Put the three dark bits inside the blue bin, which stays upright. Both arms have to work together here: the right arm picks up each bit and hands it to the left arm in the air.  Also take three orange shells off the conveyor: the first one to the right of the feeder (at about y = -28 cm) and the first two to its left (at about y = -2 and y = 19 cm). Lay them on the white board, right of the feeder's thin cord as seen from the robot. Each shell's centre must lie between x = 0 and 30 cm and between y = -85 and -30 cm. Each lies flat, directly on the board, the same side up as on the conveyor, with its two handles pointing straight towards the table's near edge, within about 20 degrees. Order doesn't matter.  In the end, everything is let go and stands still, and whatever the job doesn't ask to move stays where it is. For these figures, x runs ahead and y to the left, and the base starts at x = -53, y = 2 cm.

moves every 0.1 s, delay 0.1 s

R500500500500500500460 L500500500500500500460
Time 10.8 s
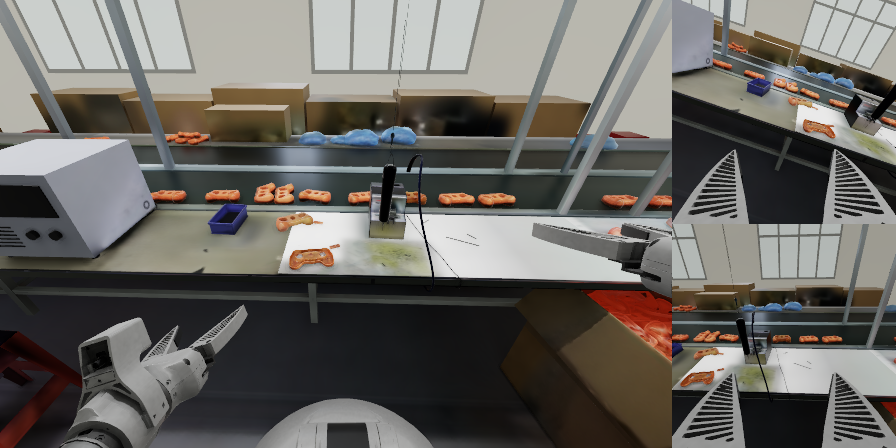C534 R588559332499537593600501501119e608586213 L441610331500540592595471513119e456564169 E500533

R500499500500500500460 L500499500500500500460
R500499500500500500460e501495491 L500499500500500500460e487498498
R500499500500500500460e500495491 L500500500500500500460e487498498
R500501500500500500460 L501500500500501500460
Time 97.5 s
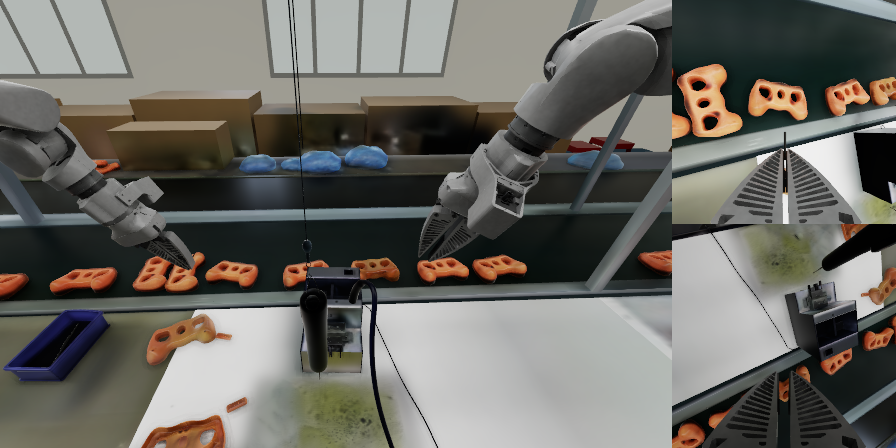C532 R544583354472593524409467526013e630494277 L409611375535592518593466490002e401489295 E500533

L365531436492479515500e468520468
L390529430491481512500e473519470
L417523436492484509500e480517475
L442518448494488505500e486514481
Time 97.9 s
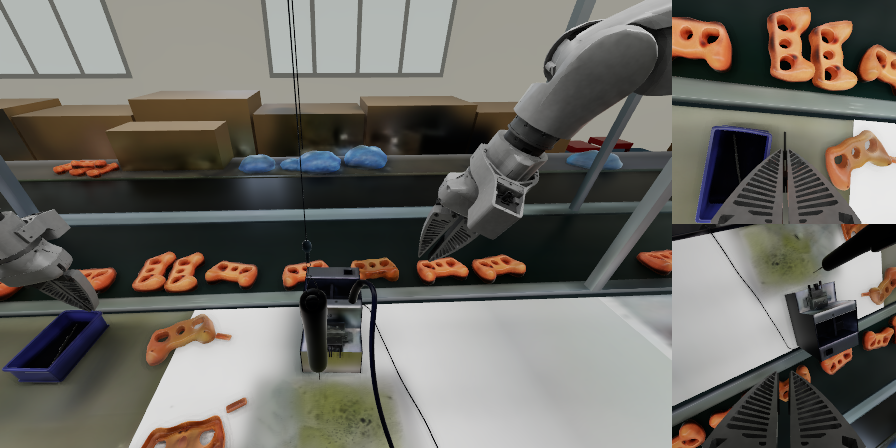C532 R544583354472593524409467526013e630494277 L362622350513598512597485517002e392495285 E500533

L467511467496493503500e492508488
L488504487499497501500e497503494
L497501497
L501500502
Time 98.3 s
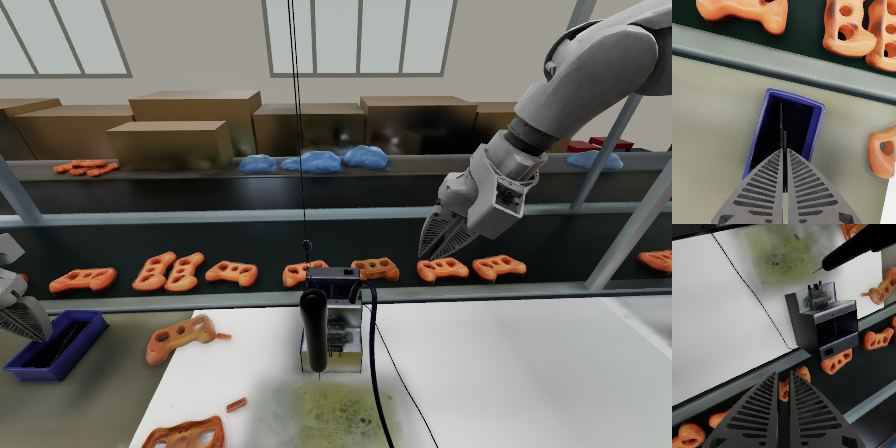C532 R544583354472593524409467526013e630494277 L350626338508599507596491526002e388499281 E500533

L502500503
L502500503
L501500503
L501500501
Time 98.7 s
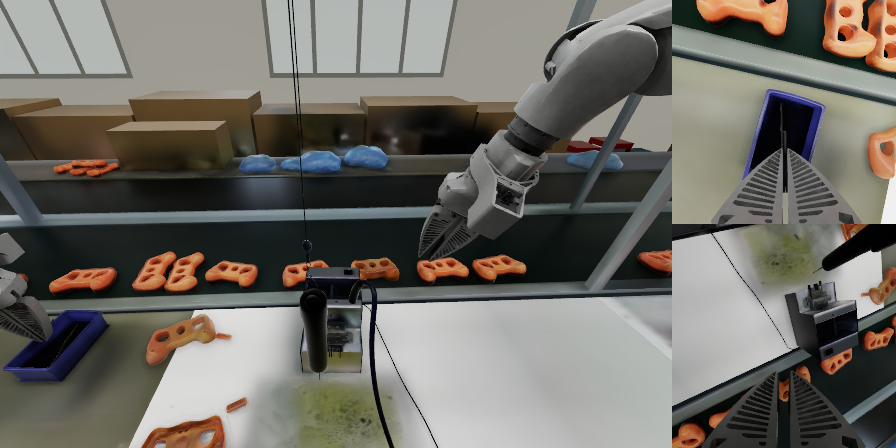C532 R544583354472593524409467526013e630494277 L350626338508599508596490525002e388499281 E500533

hold
hold
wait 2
L501512500e501506505
L501534501e502517513
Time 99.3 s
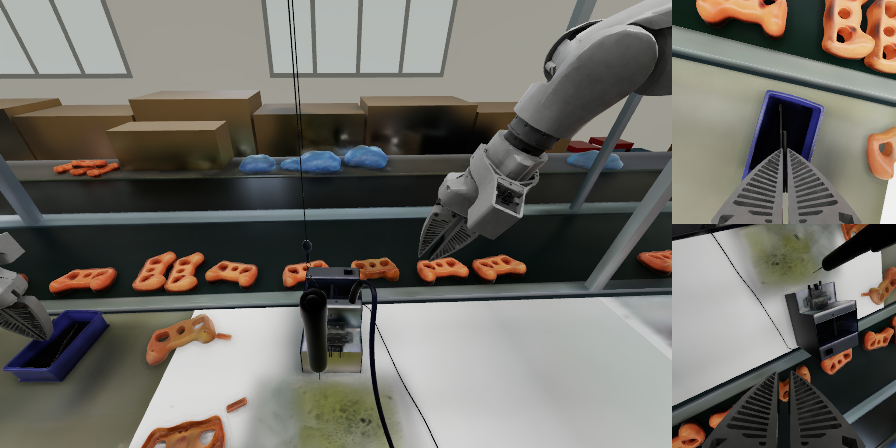C532 R544583354472593524409467526013e630494277 L350626339508599509596490525002e388499281 E500533

L498541498e502521515
L497526495e501514509
L498509496
hold
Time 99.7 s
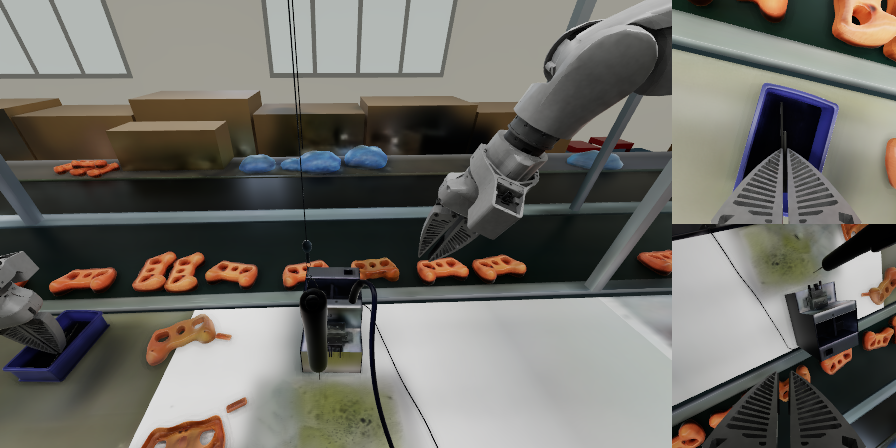C532 R544583354472593524409467526013e630494277 L351637338508599508596490525002e389504284 E500533

hold
hold
hold
L499500501500500500519
L499500501500500500519
